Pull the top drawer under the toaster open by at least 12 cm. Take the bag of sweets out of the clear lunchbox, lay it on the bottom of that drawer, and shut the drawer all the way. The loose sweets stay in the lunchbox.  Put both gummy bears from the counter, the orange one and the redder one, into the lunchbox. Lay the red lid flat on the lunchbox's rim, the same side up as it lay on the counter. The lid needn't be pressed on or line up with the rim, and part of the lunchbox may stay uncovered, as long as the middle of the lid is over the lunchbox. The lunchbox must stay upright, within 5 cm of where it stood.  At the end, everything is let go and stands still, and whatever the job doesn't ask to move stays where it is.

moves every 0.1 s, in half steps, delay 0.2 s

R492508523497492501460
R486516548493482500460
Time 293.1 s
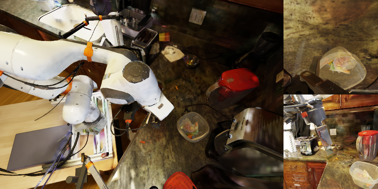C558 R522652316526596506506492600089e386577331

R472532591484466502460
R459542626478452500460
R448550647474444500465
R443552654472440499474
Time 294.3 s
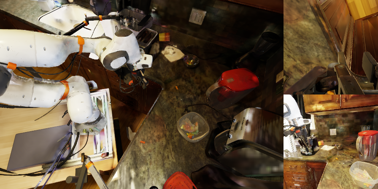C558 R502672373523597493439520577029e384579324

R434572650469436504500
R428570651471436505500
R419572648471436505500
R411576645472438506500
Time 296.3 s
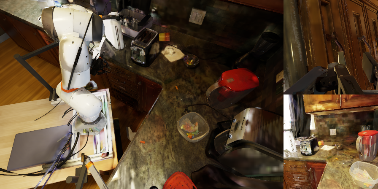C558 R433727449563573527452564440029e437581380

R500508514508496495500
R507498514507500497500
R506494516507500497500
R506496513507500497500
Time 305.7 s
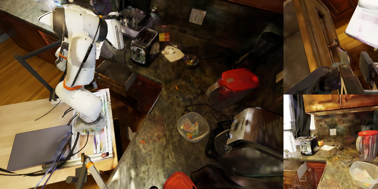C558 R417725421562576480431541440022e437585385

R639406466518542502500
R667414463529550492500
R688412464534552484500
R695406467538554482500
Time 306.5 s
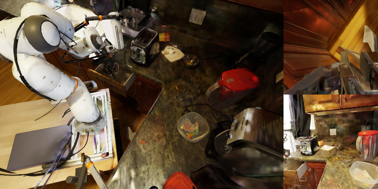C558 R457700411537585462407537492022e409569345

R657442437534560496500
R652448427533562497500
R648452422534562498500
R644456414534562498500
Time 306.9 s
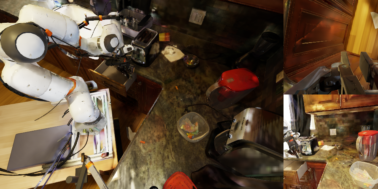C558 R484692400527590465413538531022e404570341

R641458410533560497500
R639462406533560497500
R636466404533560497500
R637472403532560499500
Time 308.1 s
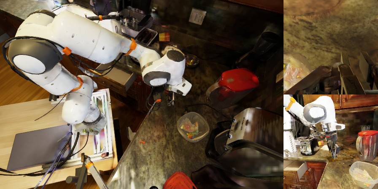C558 R543680345508600496490505599022e429568339

R647484409529556502500
R616484435524544504500
R594486458518532505500
R563486488511518505500
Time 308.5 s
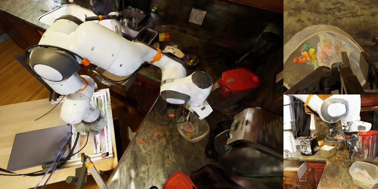C558 R563679327511599508522490597022e445570335

R540486509508508503500
R524484518
R516484520
R511482519
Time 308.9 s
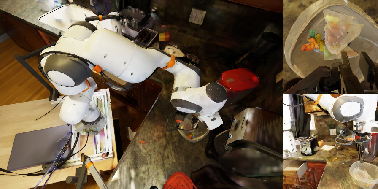C558 R571679321511599511533486593022e453573333

R511484519
R510486518
R507492514
R505498508
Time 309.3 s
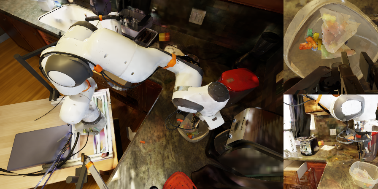C558 R572678322511599513533485593022e453573333

R502502504
hold
hold
hold
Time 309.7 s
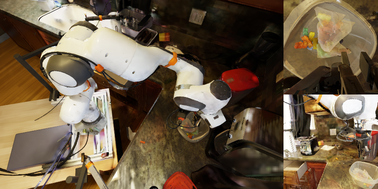C558 R573677324510599513533484593022e454573333

hold
hold
R502524497499504502540
R508550495501506503540
R512582493502510504540
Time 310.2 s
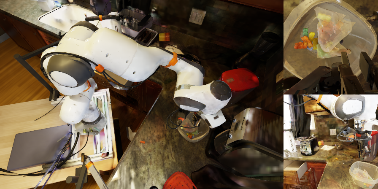C558 R573678324510599513533484593023e455573333

R516604489503512502539
R518612488500508500530
R513612487499506497521
R509598489498504496512
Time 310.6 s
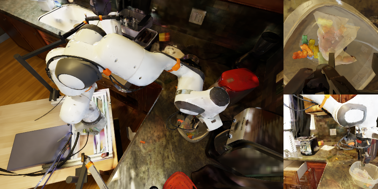C558 R573688324507599515537484591057e460575332

R505584492
R502566494
R502554497
R501534498499498494500
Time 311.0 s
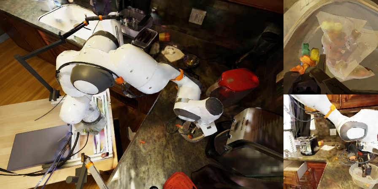C558 R575703323506599515540484590074e467580331

R499518497499496494500
R499508497499496494500
R500502496499496494500
R500502496497496493500
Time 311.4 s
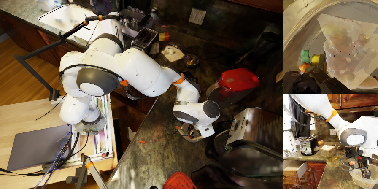C558 R575708323506599515541484590074e470582330

R500502496497496493500
R498502496499496494500
R496502500
R496498500
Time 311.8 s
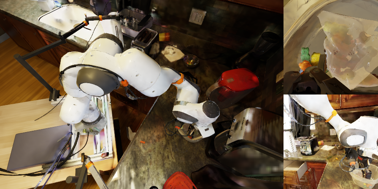C558 R575708323508599514540484590074e470582330

R496496500
R497494501
R497494501
R497494501
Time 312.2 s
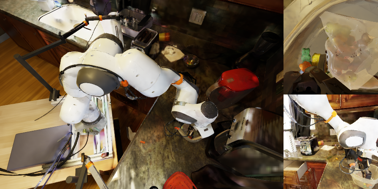C558 R575709322509599514539484591074e470582330

R497496501
R497498501
hold
hold
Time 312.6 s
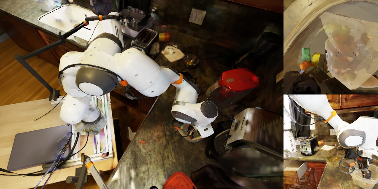C558 R575708323509599514539483591074e470581331

hold
hold
R500500500500500500460
R500500500500500500460
R500500500500500500460
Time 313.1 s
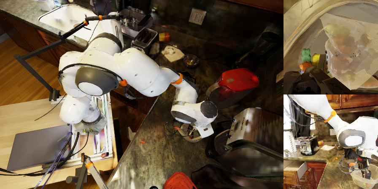C558 R575708323509599514539483591072e470581331

R500500500500500500460
R500500500500500500460
R500502500500500500460
R500502500500500500460
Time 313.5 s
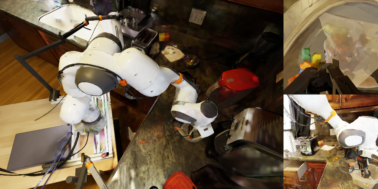C558 R575708323509599514539483591044e469581331

R500502500500500500460
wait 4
R500474500
R500444500
R500392500
R497344501
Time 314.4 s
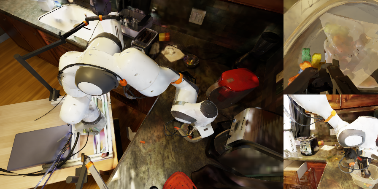C558 R575708323510599514539483591044e468580331

R491326503
R482326502
R456366519497494505490
R438406534496486507490
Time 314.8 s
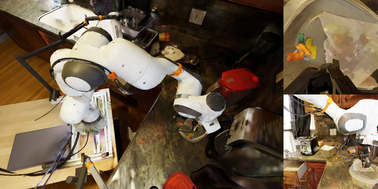C558 R576689324511598516537481591044e461576332

R406450565493474507490
R379480588493464507490
R358496606492458505490
R345498612493456503490
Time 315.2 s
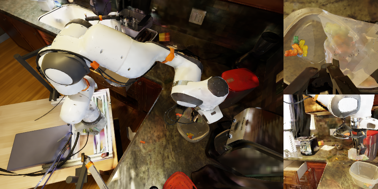C558 R568675332509598518530481593044e449571334

R339496610494454501490
R340492608494454498490
R342490608494454498490
R345490612497456498490
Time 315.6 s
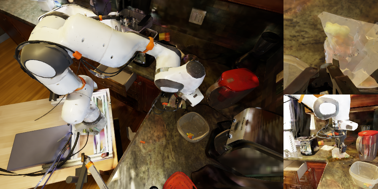C558 R548676350502598518508482598044e434568338

R346492613498456499490
R346494613498456499490
R347496611500456500490
R350496610500454500490
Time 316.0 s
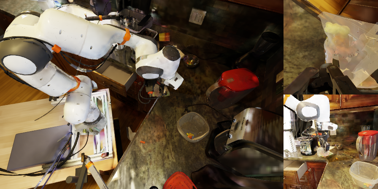C558 R526677369498599516484484597044e417568339

R351498609500454500490
R353500610498454499490
R355502611498456499490
R355506611500456500490
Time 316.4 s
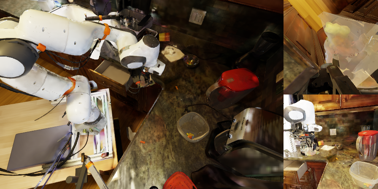C558 R503679388494599515461484591044e403570336

R357508610500456500490
R359510611500456500490
R362514614500454500490
R365516617501456498490
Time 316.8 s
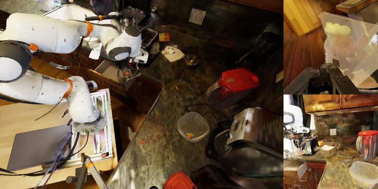C558 R481682406490599513441484579044e397572331

R369518622501456498490
R368522627500456500490
R369524632501456503490
R369526639500456504490
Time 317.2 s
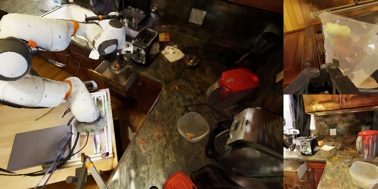C558 R459685421489599510423485562044e397573328

R386542629500462507490
R404560616499468509490
R434596591499482509490
R458628573498490506490
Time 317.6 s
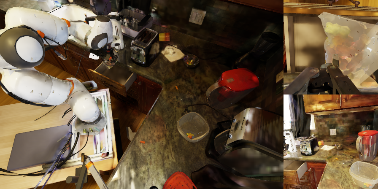C558 R440690436488599508411486543044e405570335

R477658554498498506490
R487678542497500508490
R495676542498502511490
R496666547500504512490
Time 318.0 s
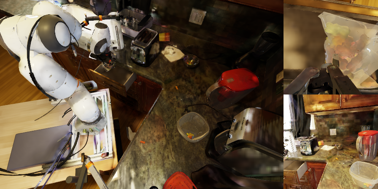C558 R434708443489599507407488536044e421569350

R500654555500506512490
R501646560501506510490
R499632554500504507490
R498622547
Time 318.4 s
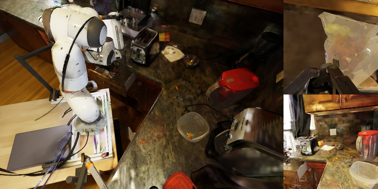C558 R435731445487599506408486535044e444577370

R498600537
R500582533
R500552529
R504530527
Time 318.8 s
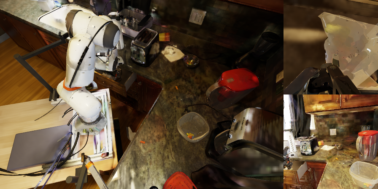C558 R435747448484598506408483536044e452588384

R504514524
R505508522
R506506520
R505506518
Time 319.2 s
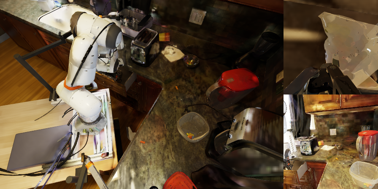C558 R435751449483598506408482536044e453592388

R505506515
R501508510
R500506504
hold
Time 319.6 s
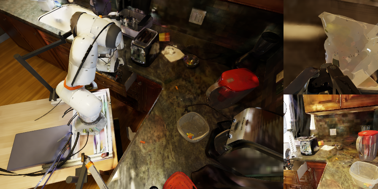C558 R435752451484599506408483537044e453593389

hold
hold
hold
hold
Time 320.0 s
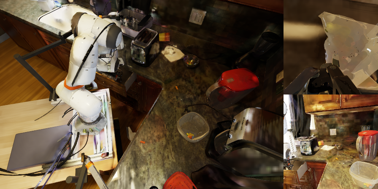C558 R435753452484599506409483537044e453594390

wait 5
R501496498500500500525
R501496498500500500525
R501496498500500500525
R501496498500500500517
R500466496499500494508
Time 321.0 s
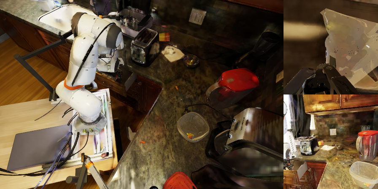C558 R435753452484599506409483537055e453593390

R500438493498502489500
R495390485496502481500
R492352476494502472500
R487336458492502468500
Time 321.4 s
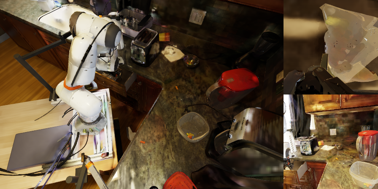C558 R436749453486599507408485537068e450590387

R482332443492504464500
R468362410492510461500
R455392385493516460500
R453430381494516465500
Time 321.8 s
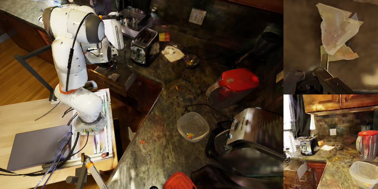C558 R433728451500600505408498538068e437577373

R459454390494514472500
R479474425498510482500
R496486455498506489500
R506494475497504493500
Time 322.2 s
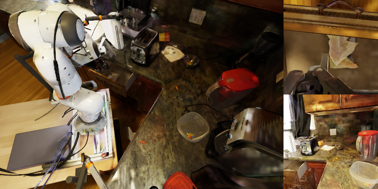C558 R424717438516599503411513544068e426570356

R508498484496502495500
R506500487
R505500489
R503500492
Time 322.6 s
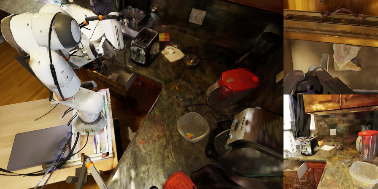C558 R424716434519598503413516546068e424569352

R500498496
hold
hold
hold
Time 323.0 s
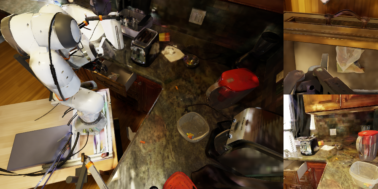C558 R425716433520598501413517546068e423569351

hold
hold
hold
R486504477501502498460
R472508455503502495460
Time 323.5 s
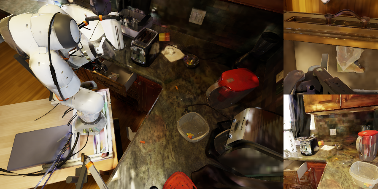C558 R425716433521598501413518546068e423568351

R456520429507502493460
R447528413509502489460
R452554426508504491460
R463576447506504494465
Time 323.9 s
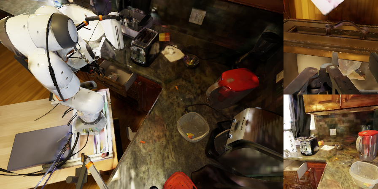C558 R421718427524597501414521547040e422568350

R476606475502504501475
R480634494495506508484
R476636504490508512494
R470630509487510516500
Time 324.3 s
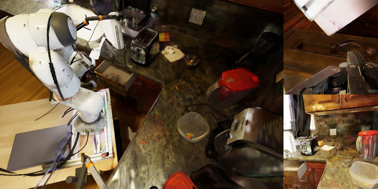C558 R419726418534594506417527548003e422570354

R475618510487508513500
R478608508487506509500
R487590506490506505500
R491574506492504505500
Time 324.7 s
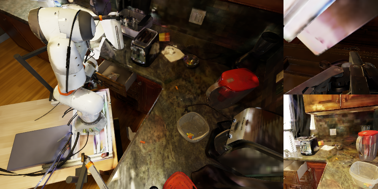C558 R418740419531595503417525550000e431577374

R498554511495502504500
R506538513
R511526516
R514520516
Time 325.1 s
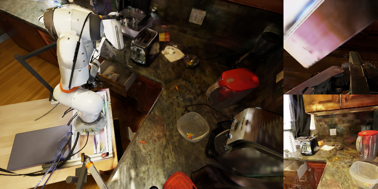C558 R419748420530595500418526552000e435583384

R518520521497498501500
R525518531498498499500
R546518558503498495500
R563518583507498490500
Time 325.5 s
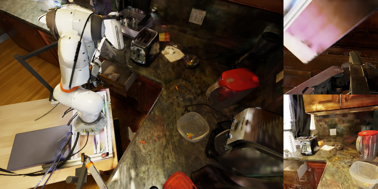C558 R420749423530595501419525553000e436584385

R579520603510498485500
R589520612512500482500
R594520616514500478500
R593520615516502479500
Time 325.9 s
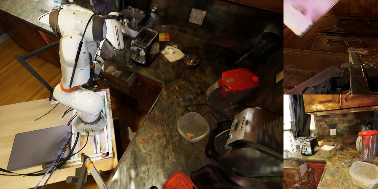C558 R426749433534594505420526554000e438586387

R582520605515502481500
R567520596513500484500
R548520574507500490500
R532522554503500492500
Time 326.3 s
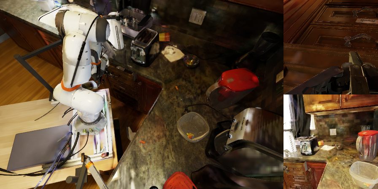C558 R439749448542590513423528557000e440590391

R523522539
R518522531
R514522523
R509520515496496500500
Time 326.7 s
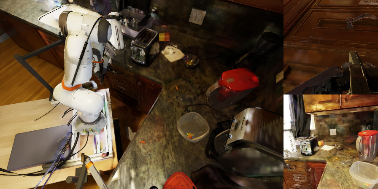C558 R444749456546588515425529559000e441592393

R505520510496494500500
R506520509496494500500
R506520509496494500500
R506520509496494500500
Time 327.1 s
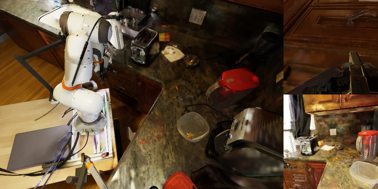C558 R445749457546587515425529560000e441593394

R503518509496496500500
R502512508
R500508507
R498504506
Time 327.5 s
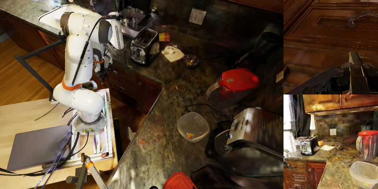C558 R446751458546587515425530558000e441594395

R498502503
R498500503
R498498503
R498498503
